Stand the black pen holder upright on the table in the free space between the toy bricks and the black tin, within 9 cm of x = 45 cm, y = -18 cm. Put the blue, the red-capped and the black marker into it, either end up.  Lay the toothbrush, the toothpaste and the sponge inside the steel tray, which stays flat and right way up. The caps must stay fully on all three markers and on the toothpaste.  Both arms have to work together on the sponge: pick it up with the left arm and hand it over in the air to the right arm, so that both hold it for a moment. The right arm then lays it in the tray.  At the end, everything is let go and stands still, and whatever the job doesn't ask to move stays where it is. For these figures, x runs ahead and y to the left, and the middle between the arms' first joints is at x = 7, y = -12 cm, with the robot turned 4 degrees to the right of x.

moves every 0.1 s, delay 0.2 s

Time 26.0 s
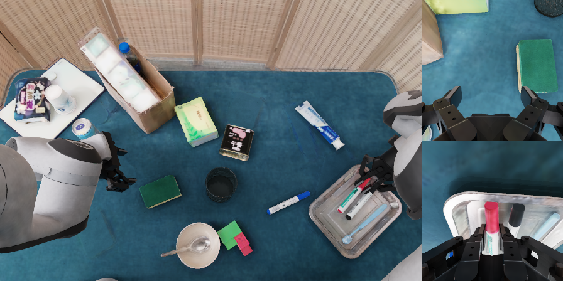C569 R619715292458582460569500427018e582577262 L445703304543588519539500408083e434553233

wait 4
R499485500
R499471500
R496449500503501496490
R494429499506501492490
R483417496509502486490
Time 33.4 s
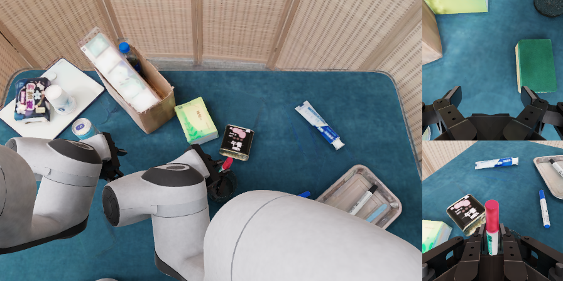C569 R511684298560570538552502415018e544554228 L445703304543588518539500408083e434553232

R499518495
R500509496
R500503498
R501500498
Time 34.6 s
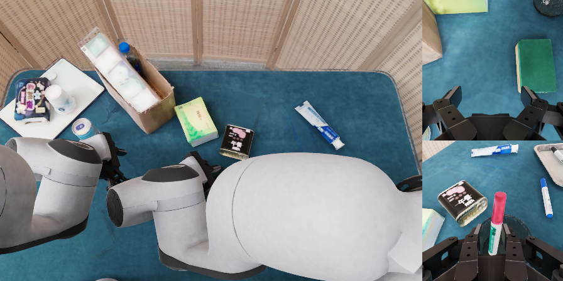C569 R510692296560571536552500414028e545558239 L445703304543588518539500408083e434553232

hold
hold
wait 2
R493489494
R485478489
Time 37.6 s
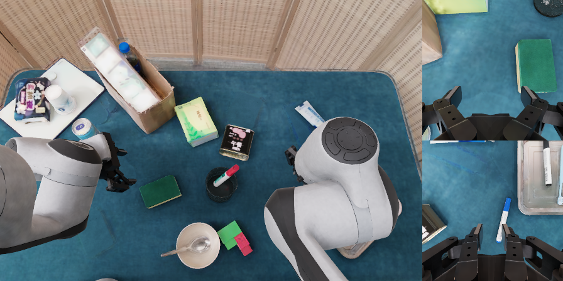C569 R562673289512599508562499422028e558554181 L445703304543588518539500408083e434553232

R536519500488500509500
R538518501487500510500
R545519501485499511500
R538517501487500509500
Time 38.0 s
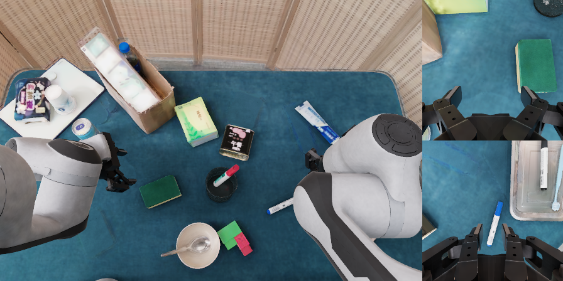C569 R571675288504600503564500423028e561553185 L445703304543588518539500408083e434553232

R540518501487500509500
R541519500486500510500
R545520499485499511500
R538518500487500509500
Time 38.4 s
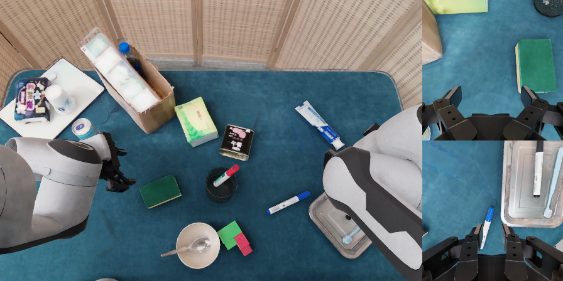C569 R582678288495600496565500424028e564551194 L445703304543588518539500408083e434553232

R540519501487500509500
R541519500486499510500
R546520500485498512500
R539518500487499510500
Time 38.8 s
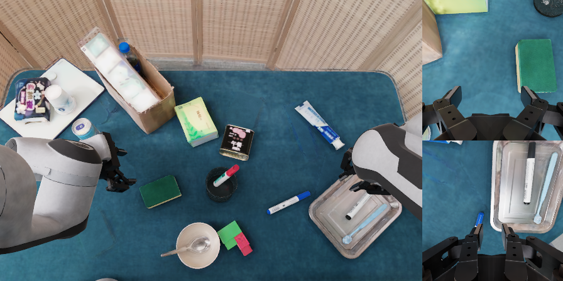C569 R594681288485598487566500425028e567550207 L445703304543588518539500408083e434553232

R541520501487499510500
R541522500487499511500
R545523500486499512500
R537520500488499510500
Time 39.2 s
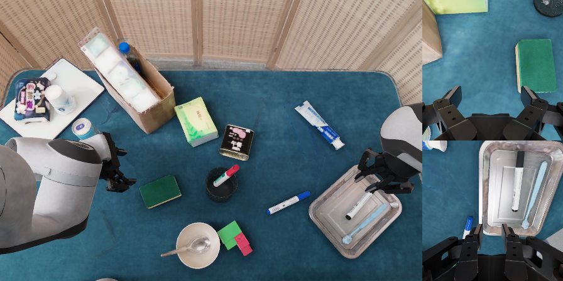C569 R606683288477595478568500427028e570552220 L445703304543588518539500408083e434553232

R537526501488499511500
R535532501487499512500
R536535501487499513500
R530533501489499511500
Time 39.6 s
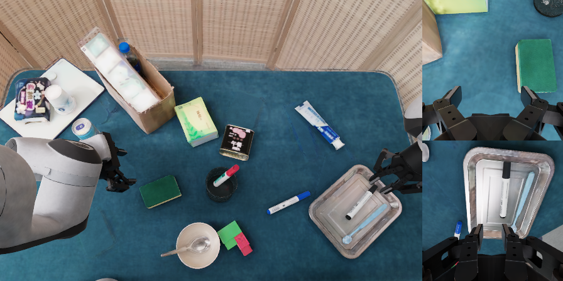C569 R617687287470591471569500428028e573556234 L445703304543588518539500408083e434553232

R521536502491500509500e518537558
R511536502492500508500e514533548
R505534501493500507500
R502530500494500506500
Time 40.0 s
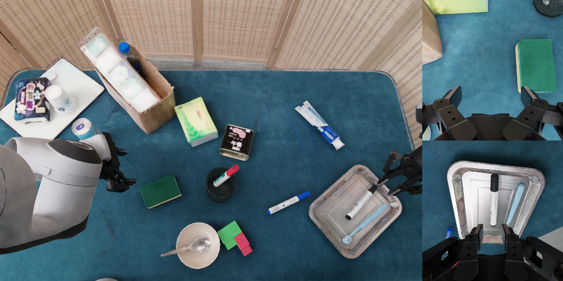C569 R624693287465587465570500429028e578562245 L445703304543588518539500408083e434553232

R502527500495500505500
R501523499496501505500
R501522499496501505500
R501521499496501505500
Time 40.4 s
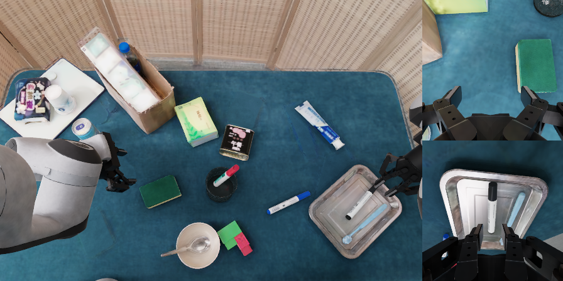C569 R626700287463585462571499429028e579567252 L445703304543588518539500408083e434553232

R501522499497501505500
R501523499497501505500
R501521499497501505500
R501518499497501504500
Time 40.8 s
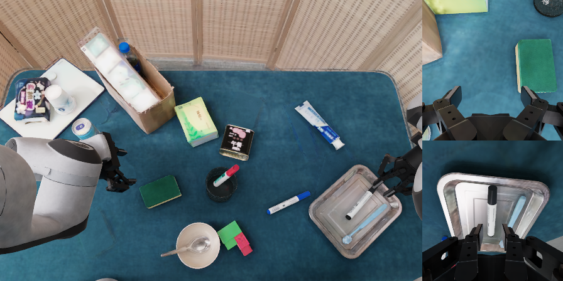C569 R626702288463584461571499430028e580569254 L445703304543588518539500408083e434553232

R500516499497501504500
R499515499497502504500
R499514499498502504500
R499514499498502504500
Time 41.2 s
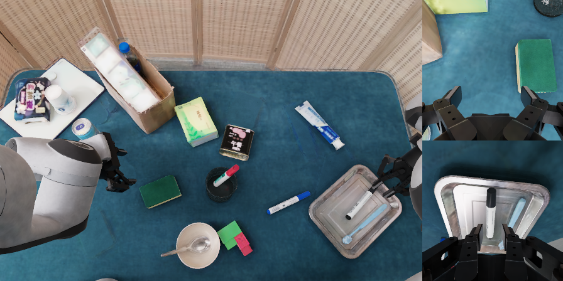C569 R626703288463584461571499430028e580570255 L445703304543588518539500408083e434553232

R499513498497501504500
R499510498497500503500
R499507499
R499502501
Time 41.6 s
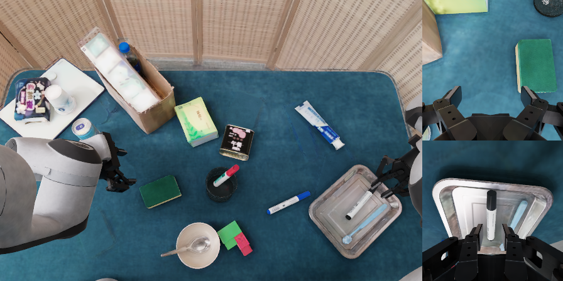C569 R626706287460582460570500429028e582572257 L445703304543588518539500408083e434553232

R499498501
R499496501
R499496500
R499496499
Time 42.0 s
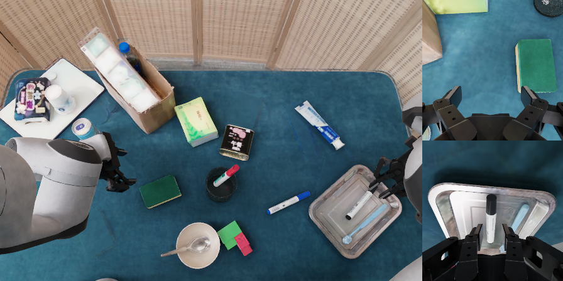C569 R626707288459581459571499429028e582574259 L445703304543588518539500408083e434553232

R499497498
R499497498
R499497498
R498497498
R498498498
R498499497
R499500497
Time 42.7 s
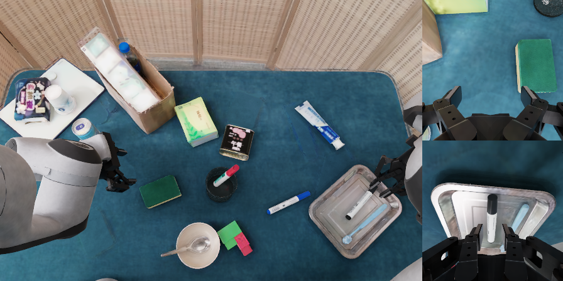C569 R626706288459582459571500429028e582574259 L445703304543588518539500408083e434553232

R500500498
hold
hold
hold
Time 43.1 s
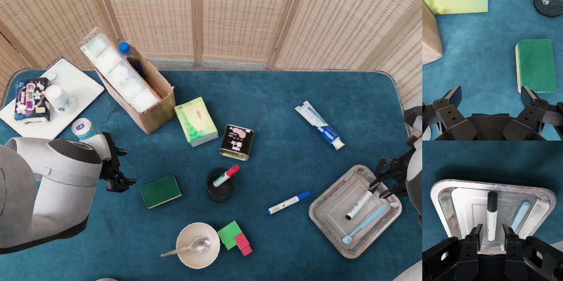C569 R626706287459581459570500429028e582573258 L445703304543588518539500408083e434553232

hold
R501512501500502499500
R501522502500504499500
R501528502500504500500
R501531502
R501526502
R501520504
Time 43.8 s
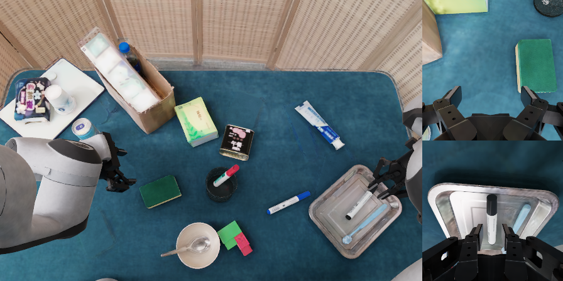C569 R626710287458582461568500427028e583574259 L445703304543588518539500408083e434553232

R502513506
R502509507
R503508507
R503508507
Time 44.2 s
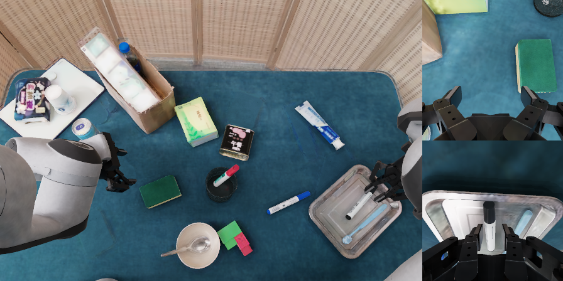C569 R625713286458581460568499427028e583576261 L445703304543588518539500408083e434553232

R503508506
R503507504
R502505502500499500472
R501503501500499500472
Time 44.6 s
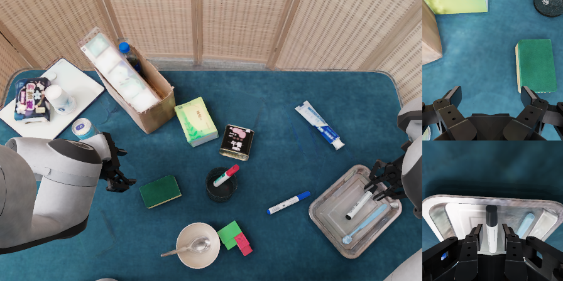C569 R626714287457582461567500426028e584577262 L445703304543588518539500408083e434553232

R500500500500499500473
R499499500500500500484
R499499499500500500484
R499499499500500500484
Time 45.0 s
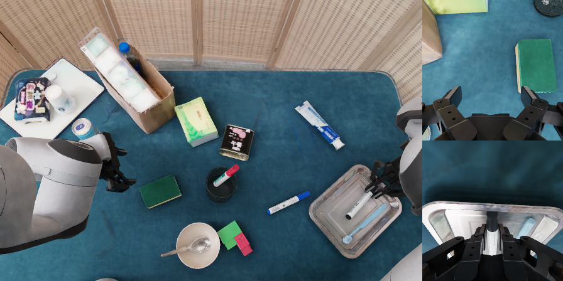C569 R626715288458582461568500427016e584577262 L445703304543588518539500408083e434553232

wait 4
R499486499
R499472499
R498450499503500497490
R497429498505501493490
R489416496508501488490
R485432491505501489490
R476434489507502487490
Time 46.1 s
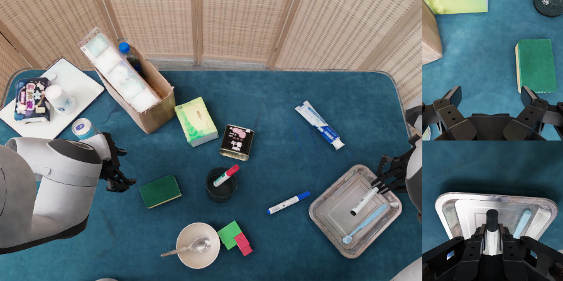C569 R628703291461585466567501426016e581571255 L445703304543588518539500408083e434553232

R467441488509503484490
R460441488511503480490
R447442489513503479490
R437443490515503480490
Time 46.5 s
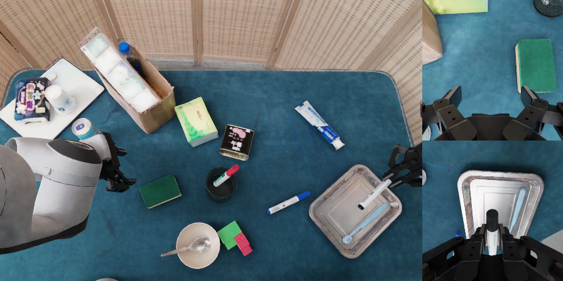C569 R624686291470592473566499425016e575559238 L445703304543588518539500408083e434553232

R436453490515503482490
R441463490514503484490
R448472490512502485490
R467483490508502488490
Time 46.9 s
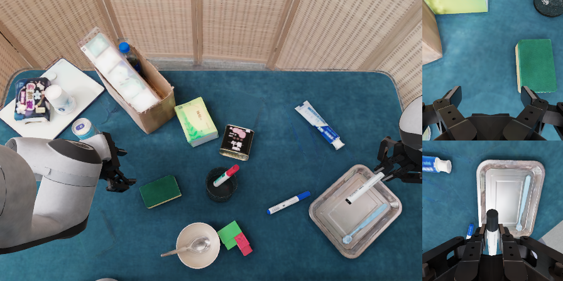C569 R605669292489599487563497423016e567551206 L445703304543588518539500408083e434553232

R469486492508502488490
R469487494508503487490
R464485495510503485490
R472487494508502487490
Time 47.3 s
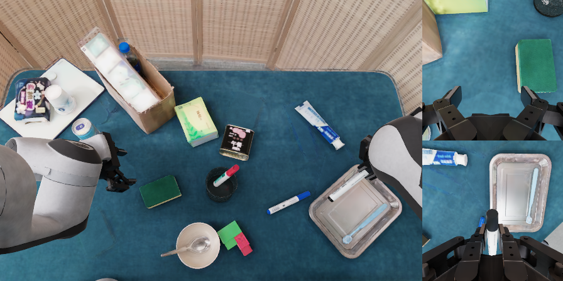C569 R594664291498600495562498421016e563552190 L445703304543588518539500408083e434553232

R470486492509502487490
R469486492510503486490
R463485494511503485490
R472489494509502487490
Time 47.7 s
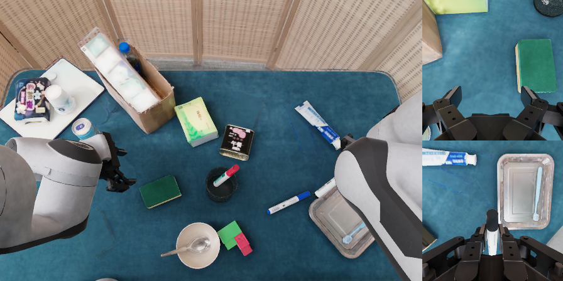C569 R583661292508600502560497420016e560554181 L445703304543588518539500408083e434553232

R470490494509502487490
R469490495510503487490
R463490496511503485490
R473491496510502487490
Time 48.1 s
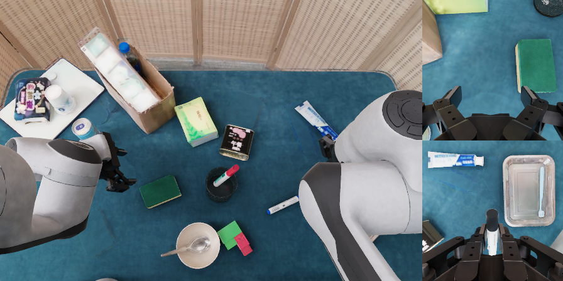C569 R573658292517598508559496419016e557557174 L445703304543588518539500408083e434553232

R472492496510502487490
R471492497511502487490
R465492498512503485490
R475494498510502488490
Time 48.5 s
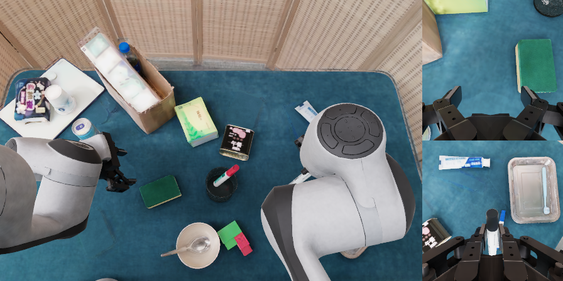C569 R560657292528595515557496418016e554559170 L445703304543588518539500408083e434553232

R473494498511502487490
R472494499512503486490
R466493500513503485490
R474492501511502488490e497501499
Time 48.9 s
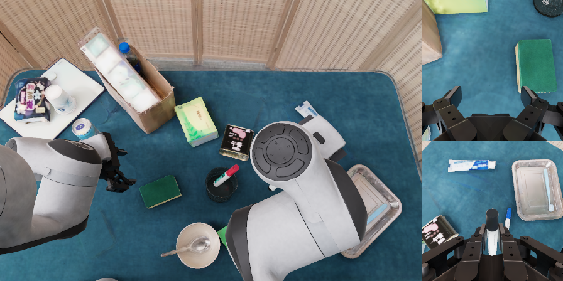C569 R550657291537591521556496417016e551560169 L445703304543588518539500408083e434553232

R472492502510502488490e496498506
R469494503510503487490
R465495504510503486490
R470497504508503488490
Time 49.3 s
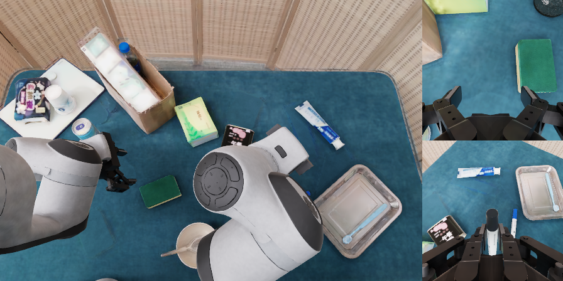C569 R539656291547583530555499416016e548560168 L445703304543588518539500408083e434553232

R474498505506503491490
R480497508505503492490
R484496509505503493490
R486495509505503494490
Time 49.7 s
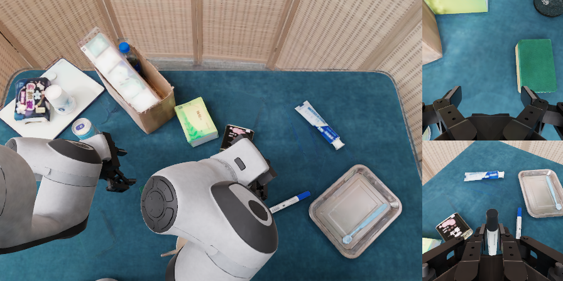C569 R528656290554577534554499416016e545559171 L445703304543588518539500408083e434553232

R489495508504503494490
R492495507504503494490
R494495507504503495490
R495495507505503495490
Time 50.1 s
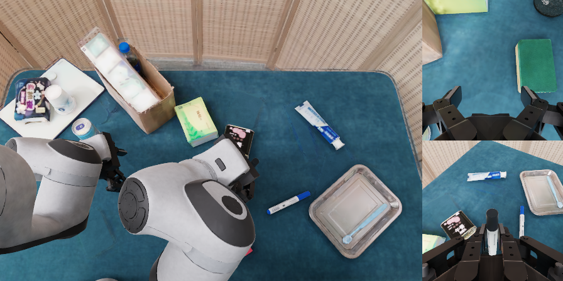C569 R523656291556575535554499416016e543558175 L445703304543588518539500408083e434553232

R495495507505502495490
R495495506505502495490
R498495506504502495490
R501494506504502496490
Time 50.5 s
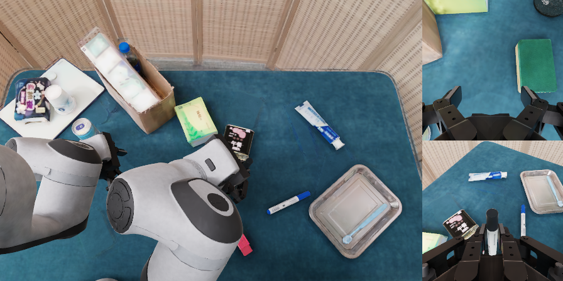C569 R520657291557574535553499415016e541557177 L445703304543588518539500408083e434553232

R503494507504502496490
R504494507504502496490
R505494506504502496490
R505494506504502496490
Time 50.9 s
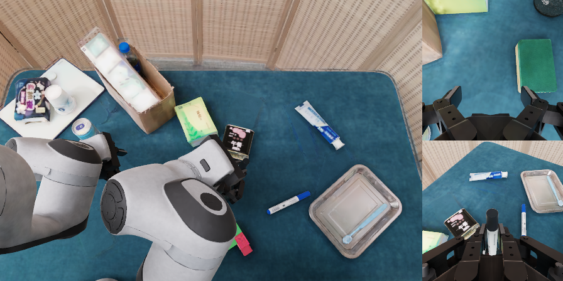C569 R519657291557574535553499415016e541557178 L445703304543588518539500408083e434553232

R503496505503502497490
R501497503
R500499502
hold
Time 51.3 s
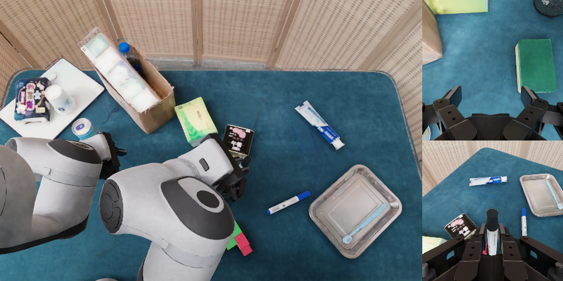C569 R520655292560571536552500414016e541557179 L445703304543588518539500408083e434553232

hold
hold
hold
hold
